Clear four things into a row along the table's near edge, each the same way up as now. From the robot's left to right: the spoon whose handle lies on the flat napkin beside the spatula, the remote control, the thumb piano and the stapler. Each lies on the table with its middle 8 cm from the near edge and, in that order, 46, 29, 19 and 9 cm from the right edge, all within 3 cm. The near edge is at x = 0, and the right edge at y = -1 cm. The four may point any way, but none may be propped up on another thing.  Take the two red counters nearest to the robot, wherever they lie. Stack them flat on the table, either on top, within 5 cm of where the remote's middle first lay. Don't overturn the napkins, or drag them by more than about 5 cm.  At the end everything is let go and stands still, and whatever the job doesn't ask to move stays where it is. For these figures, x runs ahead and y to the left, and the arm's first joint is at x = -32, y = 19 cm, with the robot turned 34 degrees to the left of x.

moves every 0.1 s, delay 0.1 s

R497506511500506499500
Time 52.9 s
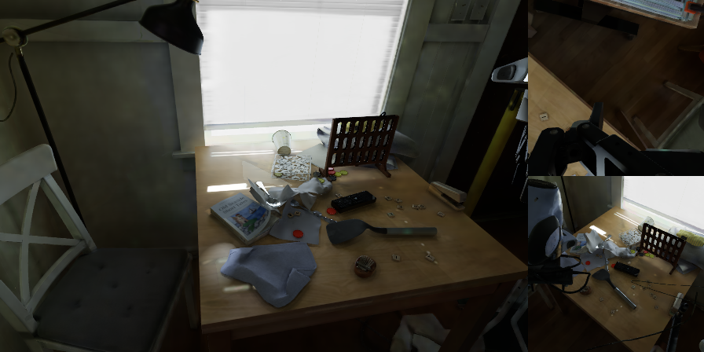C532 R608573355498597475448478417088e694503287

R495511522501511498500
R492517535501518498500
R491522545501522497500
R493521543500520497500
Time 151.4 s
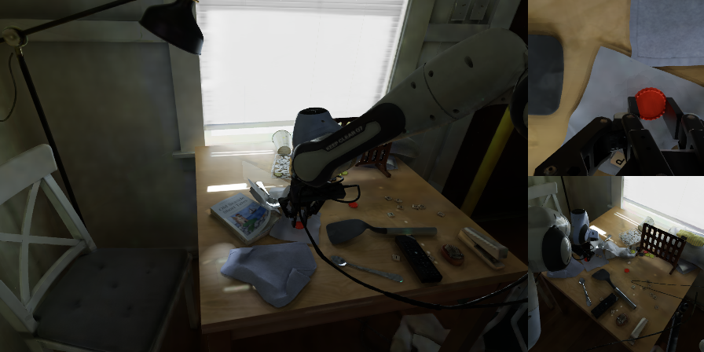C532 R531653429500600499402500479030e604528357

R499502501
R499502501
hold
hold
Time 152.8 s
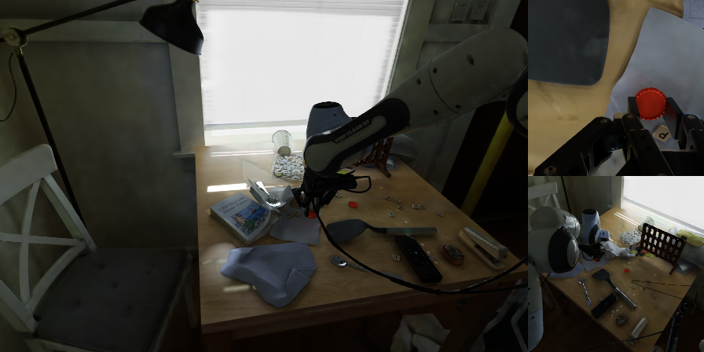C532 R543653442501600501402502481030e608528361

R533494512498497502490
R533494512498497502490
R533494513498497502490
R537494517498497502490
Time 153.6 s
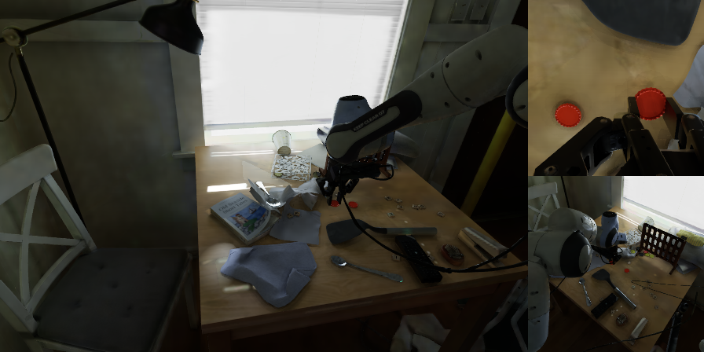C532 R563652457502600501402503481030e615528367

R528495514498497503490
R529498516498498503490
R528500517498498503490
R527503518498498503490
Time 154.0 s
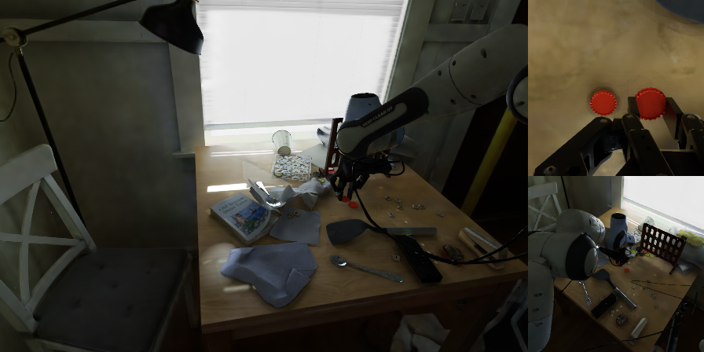C532 R573652463503600501402503481030e618528370

R523504516498498503490
R517510513498498503490
R511514509498498503490
R506516507498498504490
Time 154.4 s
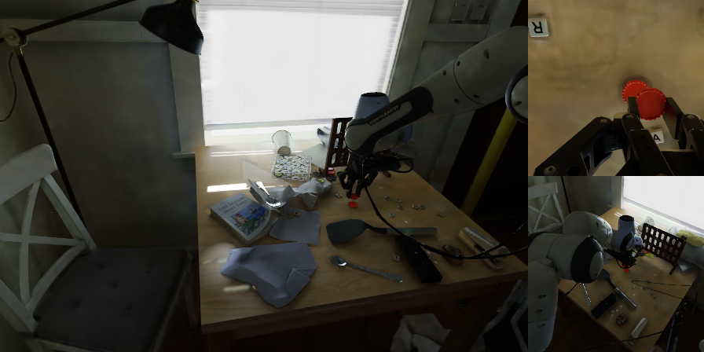C532 R581654468503600501402503481030e621529372

R503515506498498504490
R501511505499498504490
R499509504499498504490
R497509503499498504490
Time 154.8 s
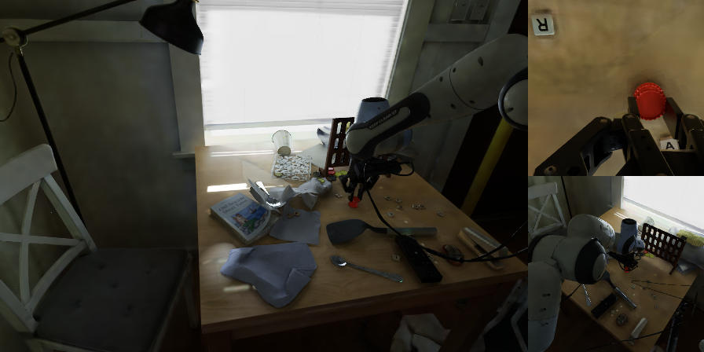C532 R583658470504600500402504481030e621532374

R496509503499498505490
R496511503500498505490
R496511503500498505490
R496508503500498505490
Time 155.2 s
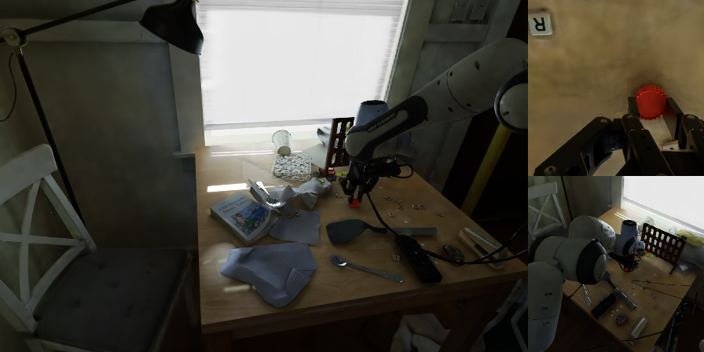C532 R584660470504600500402504480030e620534375

R495505503500498505490
R495503504500498505490
R495501504501499505490
R495501503500499505490
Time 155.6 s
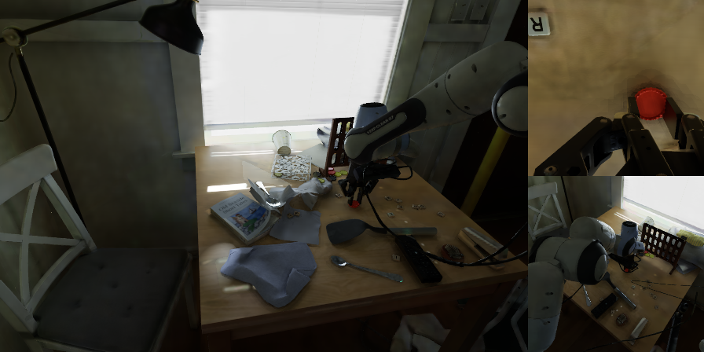C532 R584662470504600499402504480030e620535376

R496501503500499505490
R497501502500499504490
R498501502501499503490
R498501501
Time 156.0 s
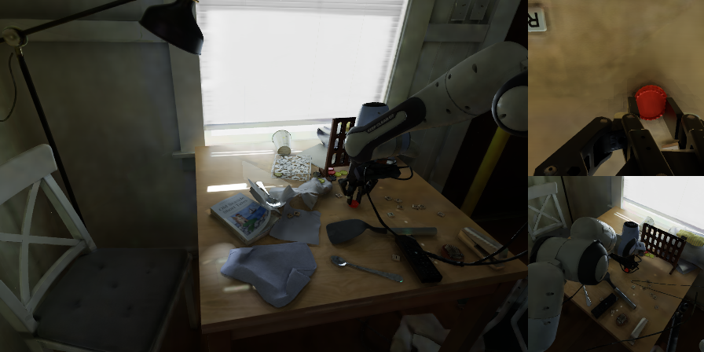C532 R583662470501600499402501479030e621535376

R498501499
R499501497
R500500497
R501500498
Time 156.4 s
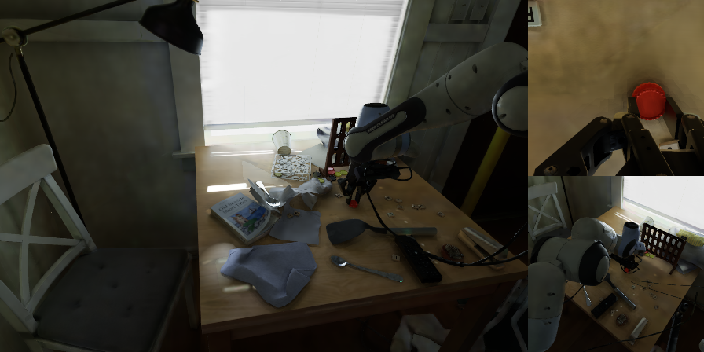C532 R582662471500600500402500479030e621535376

R501500498
R501499498
R501499498
R501499498
R501499498500500500522
R501499498500500500522
R501499498500500500522
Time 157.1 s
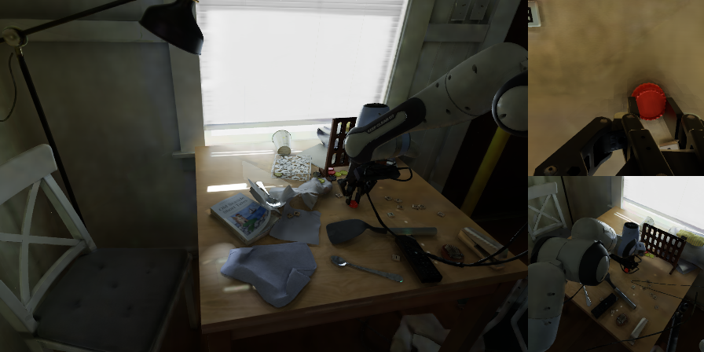C532 R582662471500600500402500479034e621535376

R501498499499500500515
R500497500500500500506
R500496500
R500497500
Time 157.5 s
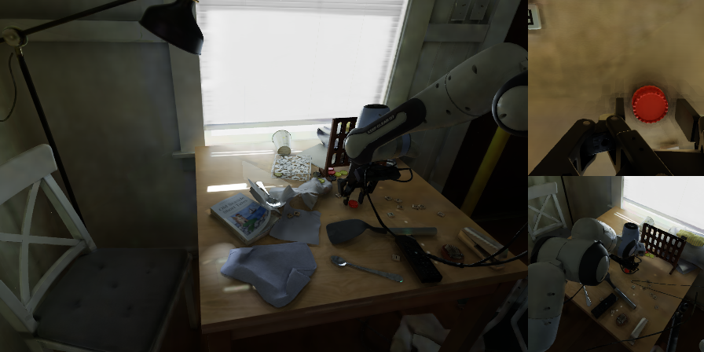C532 R583663470500600500402500479052e621535376

R500498499
hold
hold
hold
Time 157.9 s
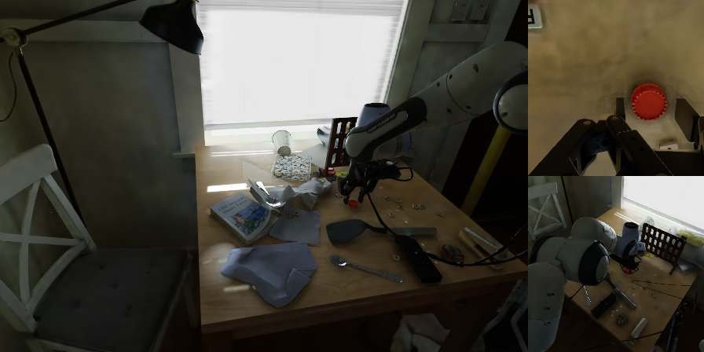C532 R583662470499600500402500479052e621534376

hold
R500488500
R500476500
R500455500499500500536
R502438498499500499536
R503433496498500498533
R505435495499500498525
